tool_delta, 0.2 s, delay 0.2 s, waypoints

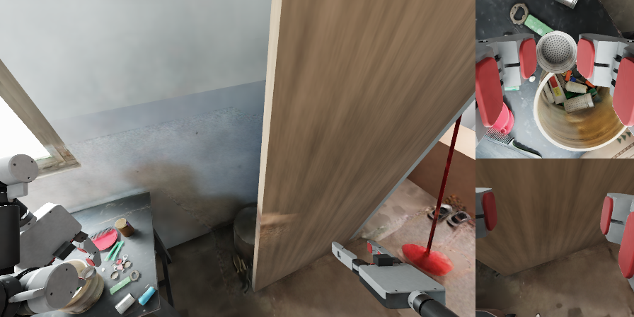R 409 734 306, 0 67 74, 100 -1 1, 106. L -481 723 219, 13 99 -11, -33 -6 -94, 42. Base. Camera 892, 0 70 72, 100 0 0

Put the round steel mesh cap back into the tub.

R500500500500500500500 L451530485515507449501 B500500500
